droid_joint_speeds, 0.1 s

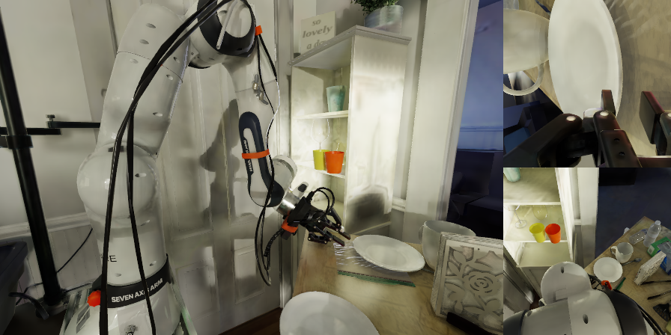R joints -3 20 7 -139 -110 127 69, 536 -110 105, 51 -71 -49, -28 40 -87, 26. Camera 4 -437 452, 52 83 -20, 84 -54 -3

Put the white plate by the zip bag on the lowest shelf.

[-0.04, 0.06, -0.03, 0.08, -0.05, 0.04, -0.02, 0.71]
